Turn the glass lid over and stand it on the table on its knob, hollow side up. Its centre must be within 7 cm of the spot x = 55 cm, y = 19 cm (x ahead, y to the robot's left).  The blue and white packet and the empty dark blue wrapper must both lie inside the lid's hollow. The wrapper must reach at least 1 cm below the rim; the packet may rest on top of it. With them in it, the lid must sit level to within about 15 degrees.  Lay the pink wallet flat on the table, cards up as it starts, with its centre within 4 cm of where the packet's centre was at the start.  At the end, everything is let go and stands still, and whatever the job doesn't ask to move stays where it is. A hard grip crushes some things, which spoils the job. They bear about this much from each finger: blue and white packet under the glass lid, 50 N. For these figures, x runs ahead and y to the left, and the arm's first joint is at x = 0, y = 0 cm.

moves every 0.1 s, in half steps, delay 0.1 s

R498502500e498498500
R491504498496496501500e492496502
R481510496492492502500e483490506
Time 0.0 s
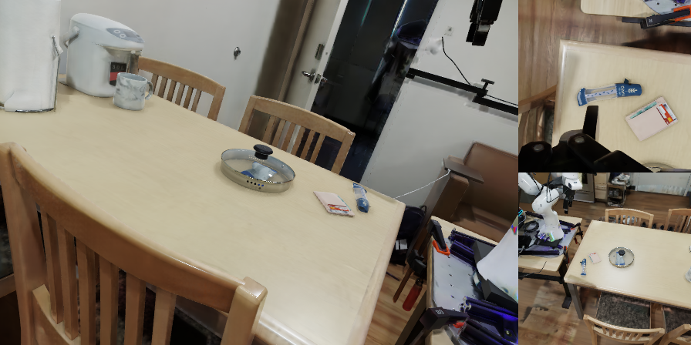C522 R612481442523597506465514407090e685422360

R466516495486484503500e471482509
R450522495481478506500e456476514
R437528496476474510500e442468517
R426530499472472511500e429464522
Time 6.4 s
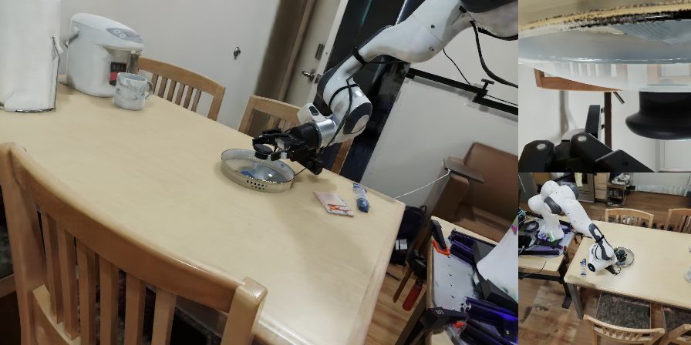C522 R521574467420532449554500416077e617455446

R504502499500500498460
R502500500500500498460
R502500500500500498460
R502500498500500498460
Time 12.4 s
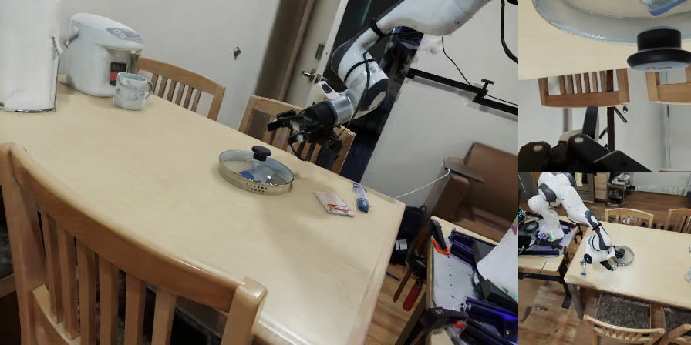C522 R528562470424545453553500415090e620441437

R508510506508496498500
R508508506506496499500
R507508505503496497500
R507508505
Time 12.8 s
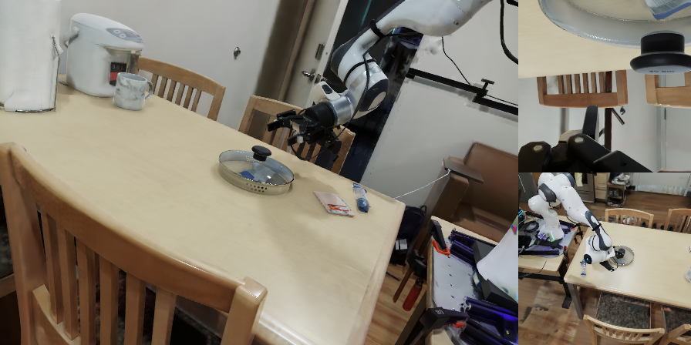C522 R529563471424545453553502416090e620441438

R505506505
R503504503
hold
hold
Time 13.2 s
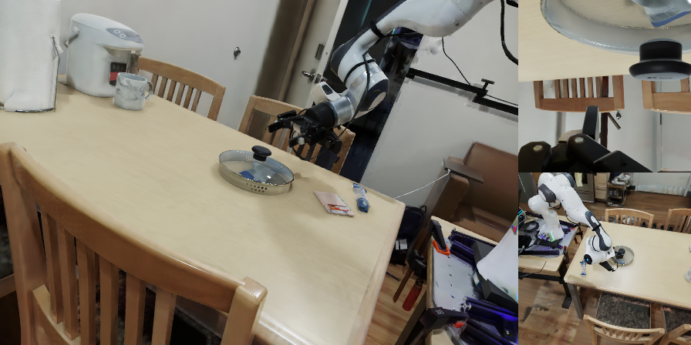C522 R530564472425547453555503416090e620441438

hold
hold
hold
hold
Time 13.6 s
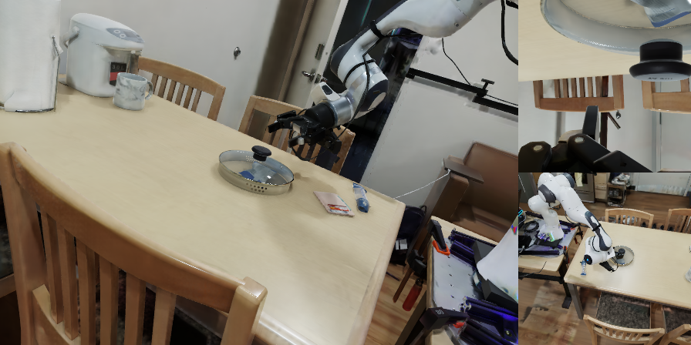C522 R529564471425546453555502416090e621442439

hold
R497504495
R494510491496502501500
R485522481491502506500
R477534472488502511500
R465542471485504516500
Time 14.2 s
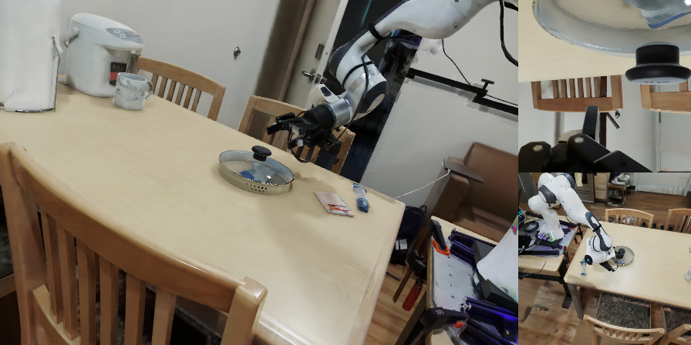C522 R528566469425545451555500416090e620444440

R457544473485504522500
R456536479489504523500
R460526485492502520500
R468514493496502517500
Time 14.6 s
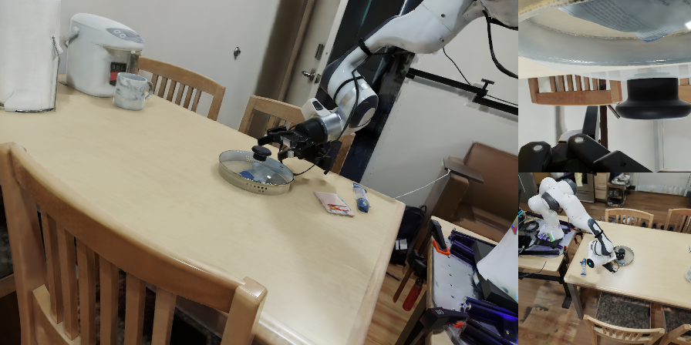C522 R523573464423537449554497416090e618450444

R473502498499502513500
R482494502500502510500
R488490503500502510500e508506506
R492490502500502510500e508504506
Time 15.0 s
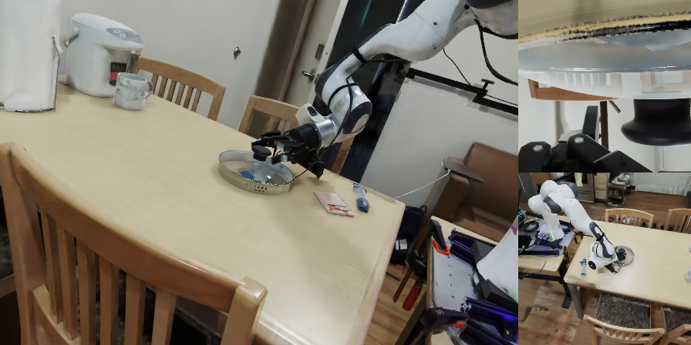C522 R521575463422535448554497416090e618454446

R496492501500502508500
R498496500501502506500
R498498498501502506500
R498498498501502506460
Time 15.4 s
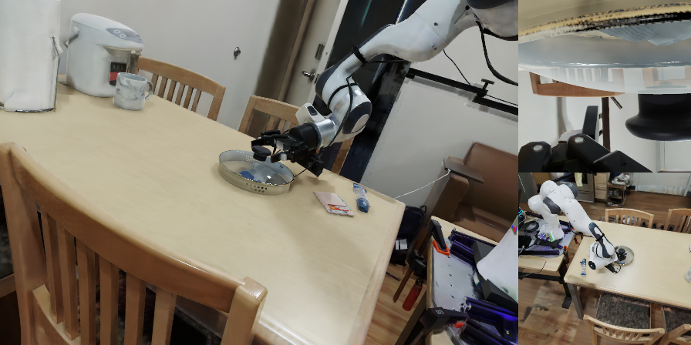C522 R520574464421534449554498416090e618454446

R498498498501502504460
R500496498501500504460
R502496498500500502460
R502496498500500500460
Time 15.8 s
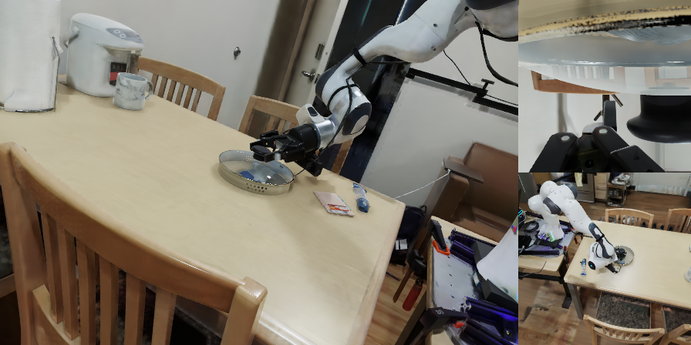C522 R520574464420533449554500416058e618454447

R502498500500500500460
R502498500500500500460
R502498500500500500460
R502498500500500500460
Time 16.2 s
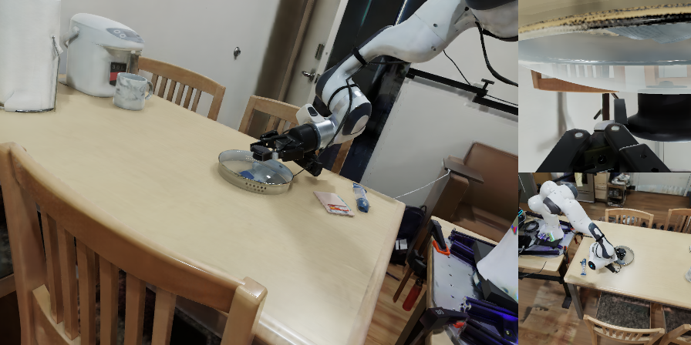C522 R520574464420532449554500416055e618454446

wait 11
R502490498
R502482498
R502458498
R500434498498500498490
R495408489490504490490
R491390479479508480490
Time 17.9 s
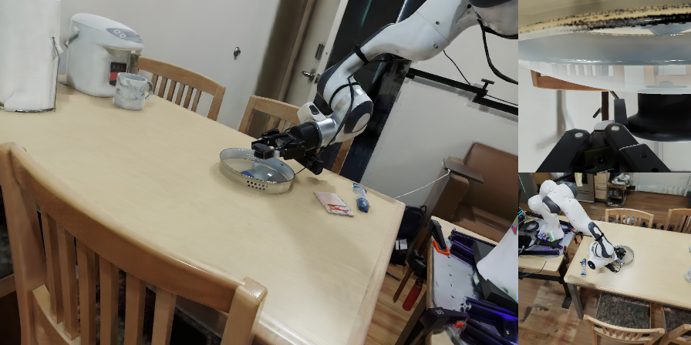C522 R520570464420532449553499415055e619451444

R487390460461514466490
R483396442450520454490
R477408427440524446490
R475420419437526439490
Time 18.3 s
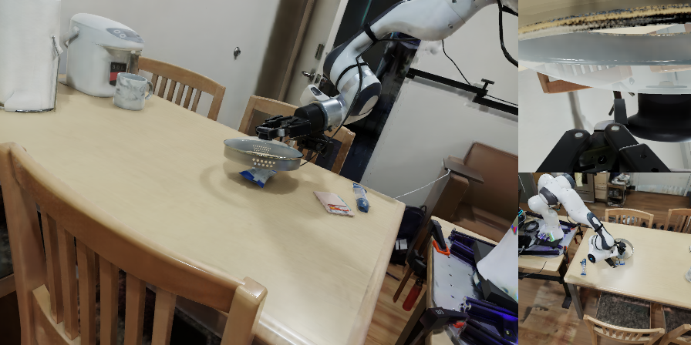C522 R519556458422534448545472415055e620441437

R473438416436530435490
R473450418437532432490
R471466416439536432490
R471476416439540432490
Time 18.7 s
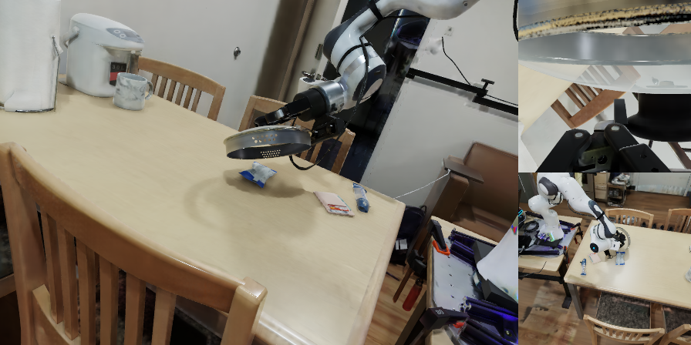C522 R515550446427540445519435426055e618433428

R470484414441542431490
R470488413441544431490
R468488413441544429490
R467486411440544427490
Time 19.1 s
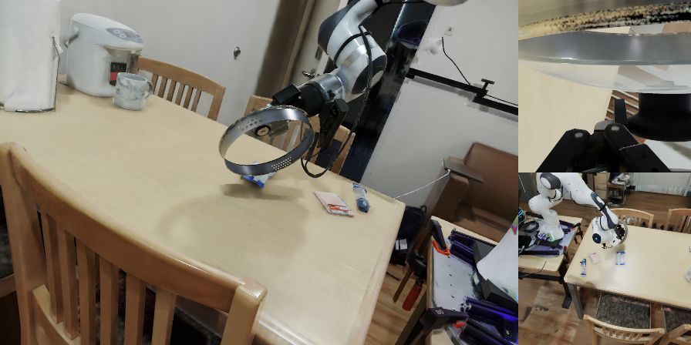C522 R511550432431547445482415450055e616428420

R466486413441544429490
R464484416441546431490
R465492420443546431490
R466498422445548430490
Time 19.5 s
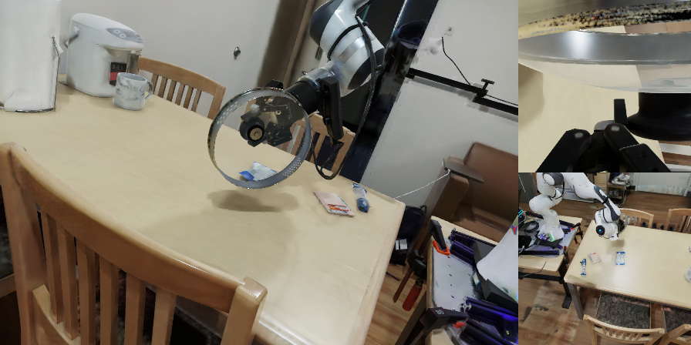C522 R507551417438553443442420488055e613426414

R465512426448550432490
R465522428449552432490
R464534430451556431490
R462544431453556431490
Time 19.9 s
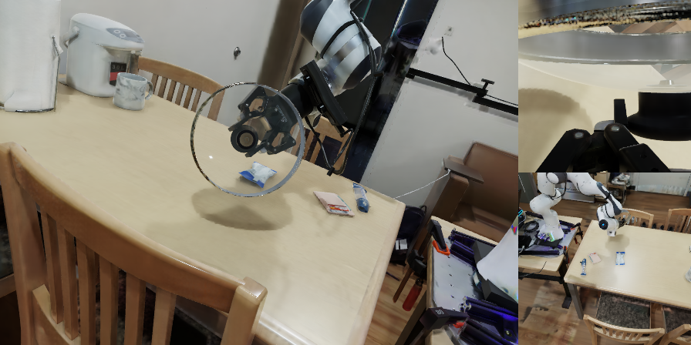C522 R505555406443559443420445523055e609427410

R457554430451558431490
R455558430451558431490
R451560439457554438490
R448560450463548445490
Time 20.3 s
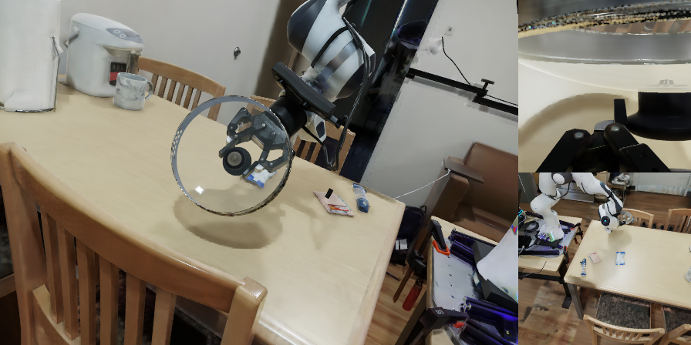C522 R504564396449564442416478550055e604429409

R450562468473538461490
R453564482480528474490
R461564499488520484490
R465562510492514492490
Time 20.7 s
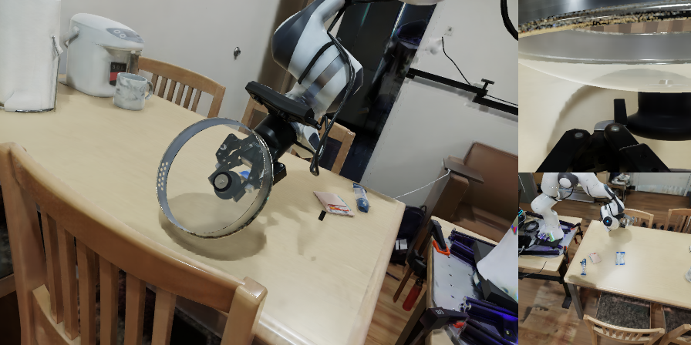C522 R503575391452566442422498562055e598435411

R469554515495510495490
R470548519498508498490
R473544518
R479548517
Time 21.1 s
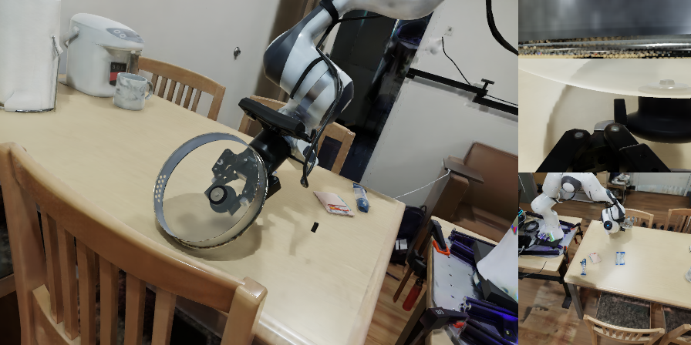C522 R503580392452565442423500564055e595440414

R481550517
R483550514
R480546513
R480542511
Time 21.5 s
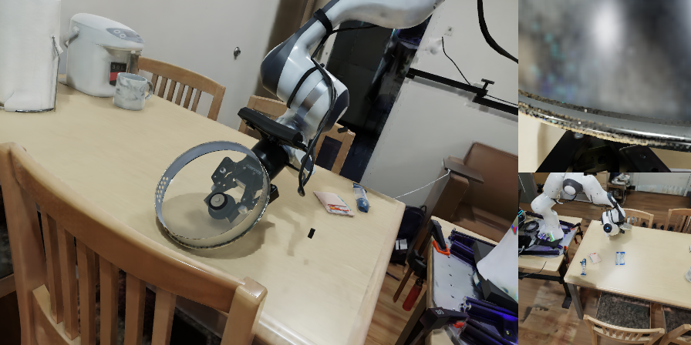C522 R504585394452565441423500564055e593443416

R479534509
R479528509
R477522507
R477518507
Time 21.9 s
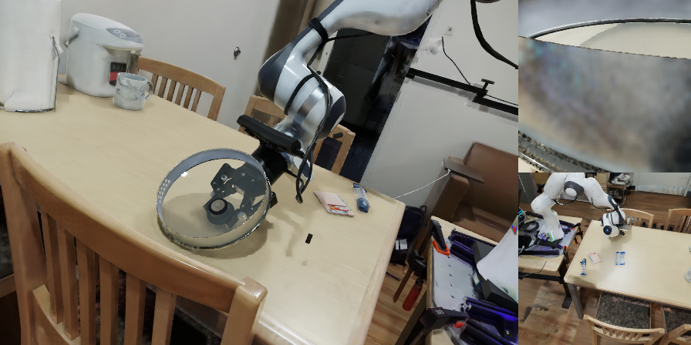C522 R504588394452565441423501564055e592445417

R477514507500504500490
R477512507497504503490
R477510507490504509490
R481508506485504514490
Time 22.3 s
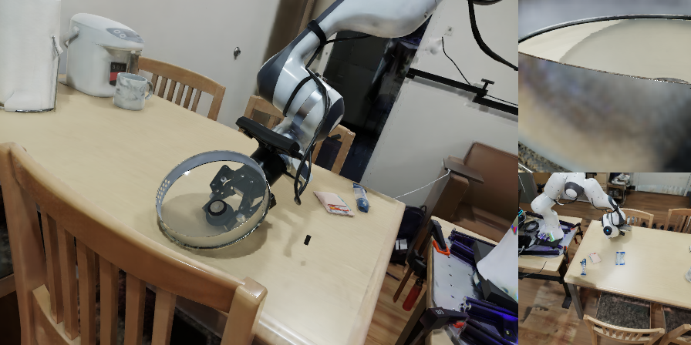C522 R503589394451564441423500564055e592447419

R483504506478502519490
R483498506472502523490
R482496504470502523490
R480494503472504523490
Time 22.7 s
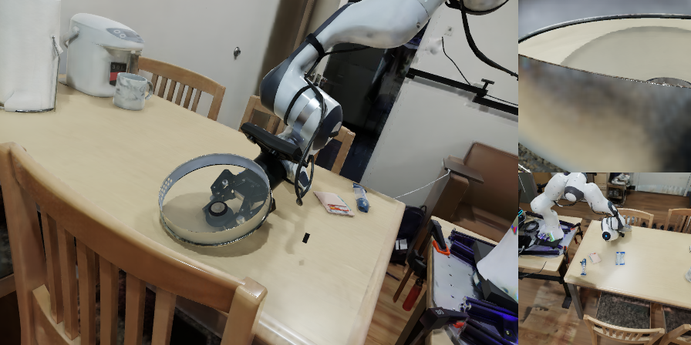C522 R504589395446553435423500564055e592451424

R480494501478502519490
R479494497483502514490
R478494495488502509490
R478494495491502506490
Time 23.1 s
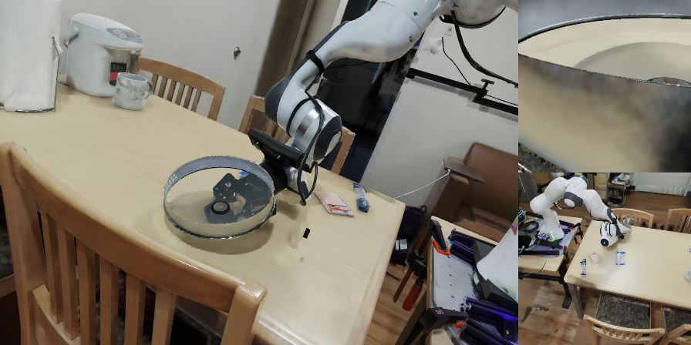C522 R504589396441543431424500565055e593455429

R480494494495500503490
R480494494
R482494494
R487494495
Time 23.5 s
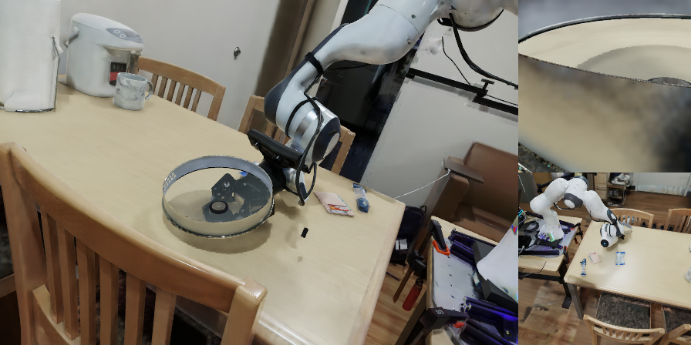C522 R502589396441541431424500565055e593456430

R491496496
R496496499
R500496500
R502496502
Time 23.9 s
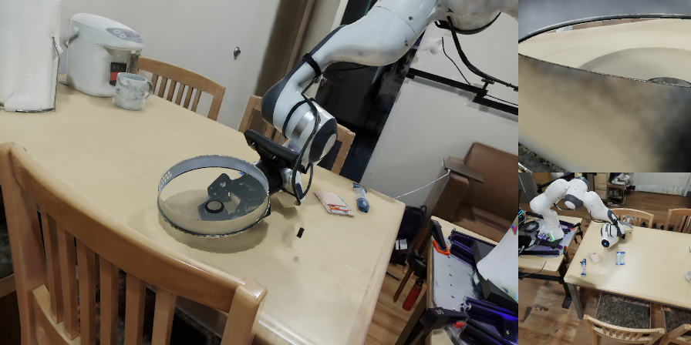C522 R501589395440540431424500565055e593457430

R504496499
R504498499
R503498497
R503498497
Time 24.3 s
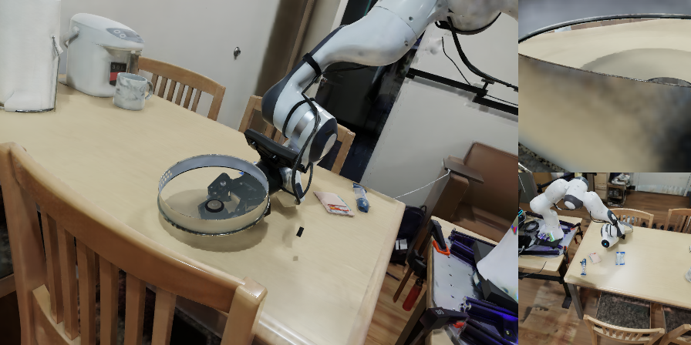C522 R501589395440540430424500565055e593457431

R503498497
hold
hold
R502498500500500500517
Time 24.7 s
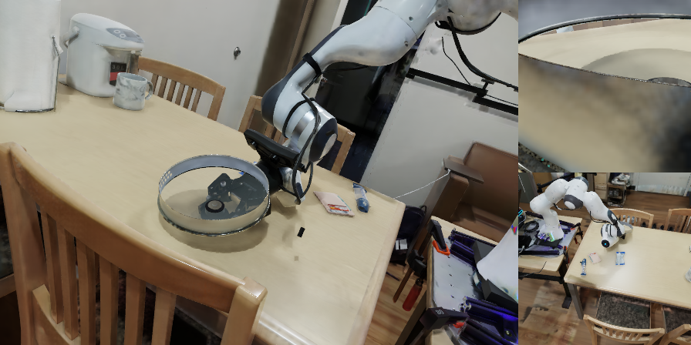C522 R501589395441540430424501565055e593457431

R502498500500500500517
R502498500500500500517
R502502502502500500511
R505506503
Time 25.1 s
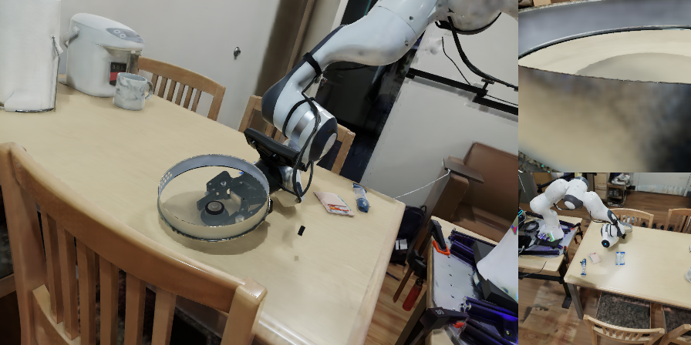C522 R501588395440539430424501565072e593457431

R505508503
R507508503
R507508503
R507508503
R505508503
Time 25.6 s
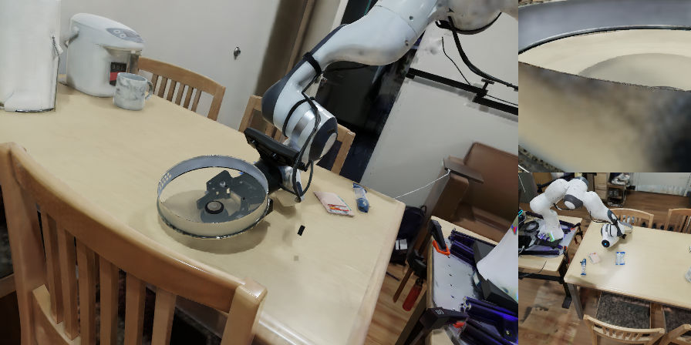C522 R501588395440539430424501565072e594457431

R504506501
R504504499
R504502501
R507500505
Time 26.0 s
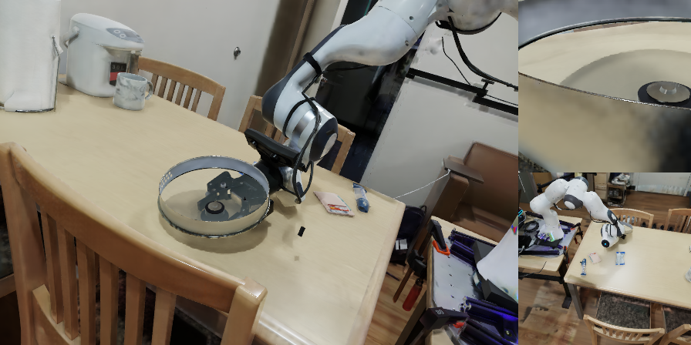C522 R501589395441540430424501565072e594457431

R511500514
R517498519
R525496527
R530492532
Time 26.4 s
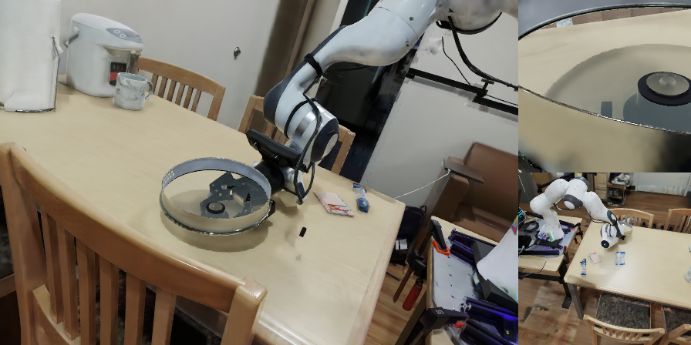C522 R503590398441541431424501565072e594457431

R533490536
R537488535
R537488537
R537486535
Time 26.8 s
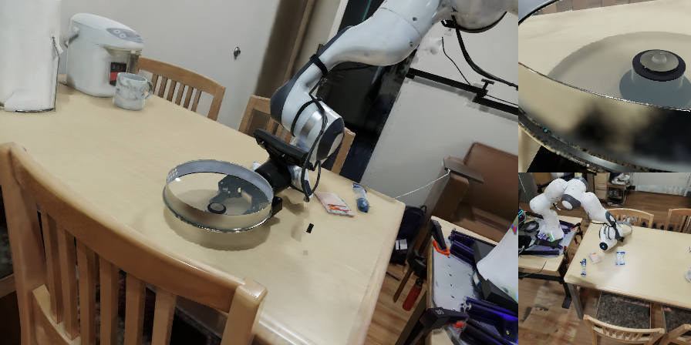C522 R508590404441542431424500565072e597456433

R539482538
R542478542
R550468550
R557460559
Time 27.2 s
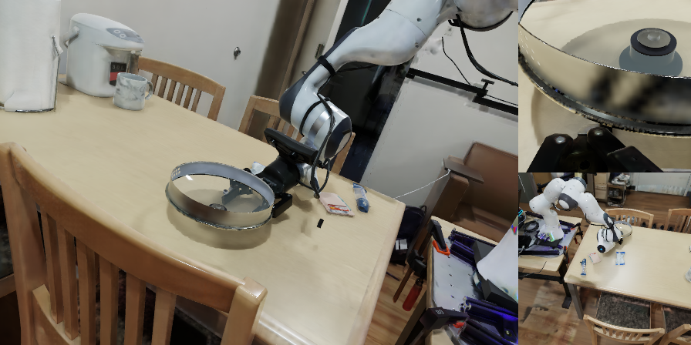C522 R514589411441542431424500565072e601453435

R562442566
R567426569
R575410569503496497500
R584398569509494494500
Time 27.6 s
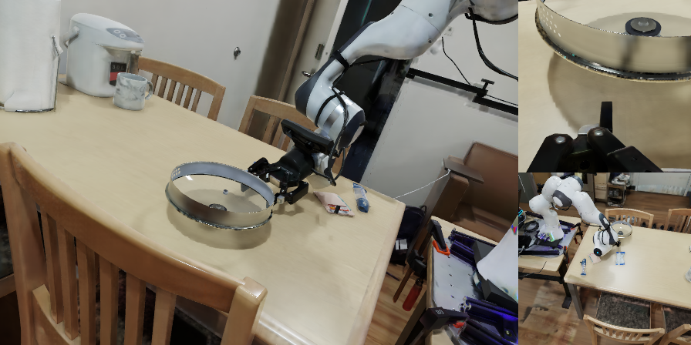C522 R524582423441542431424499565072e607447435

R595392566520490487500
R605390562527488486500
R615398562535484482490
R623408560540482478490
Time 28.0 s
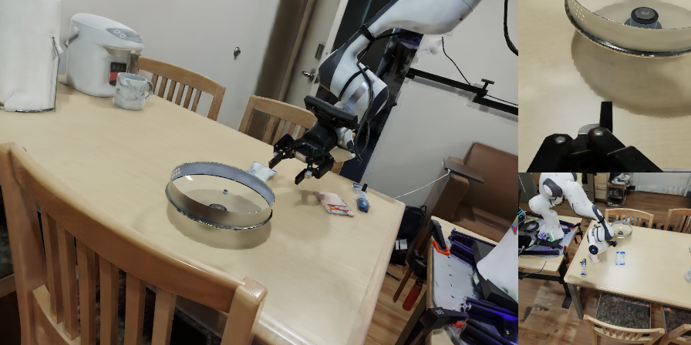C522 R538568435448555434420496560070e616433427

R632432564550478474493
R636454567557476471500
R638476567562474467500
R636488567566474466500
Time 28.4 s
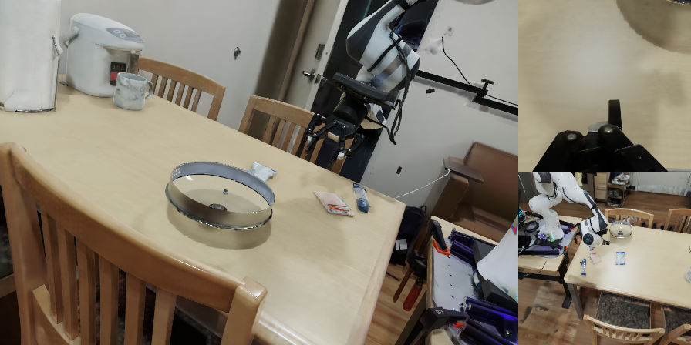C522 R560561448465578447412493548063e625421414

R632496566569472468500
R630498565567472468500
R625502564565472471500
R623504564561474472500
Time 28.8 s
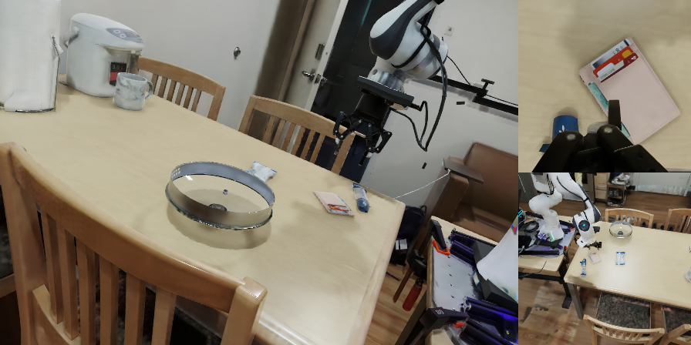C522 R581561460487596475405496532063e632416404

R605522554550478478500
R586538544539482483500
R560564531524488490500
R543584527513494495500
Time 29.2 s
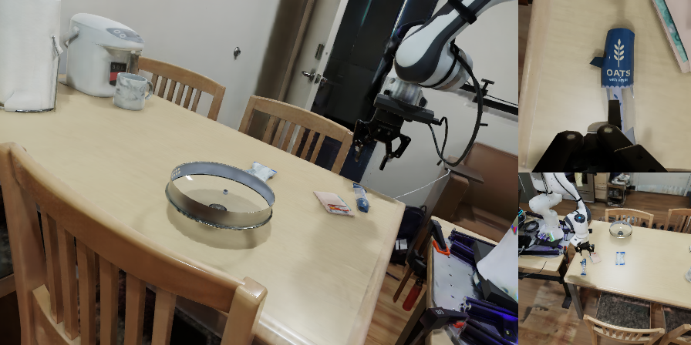C522 R598567467499600499403500522063e634415403

R531592526
R525596527
R516582527
R510566526498494498500
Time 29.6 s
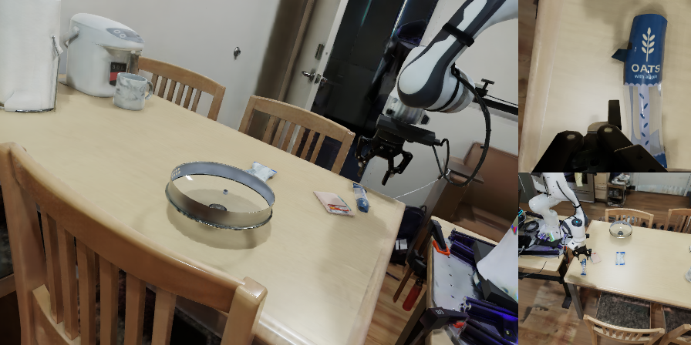C522 R602577468500600500403500524063e631417409

R502544526498494500500
R496526526
R493516522
R490512521
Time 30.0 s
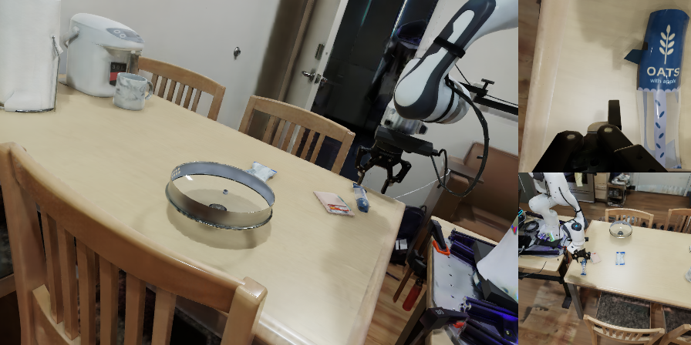C522 R603580469501600500403501523063e629420414

R490512519
R489512517
R491512514
R494512510
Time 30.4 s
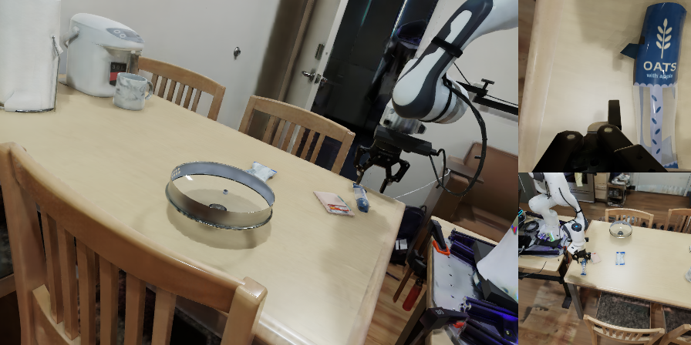C522 R603581471500600500402500522063e629421415

R497508505
R498504502
hold
hold
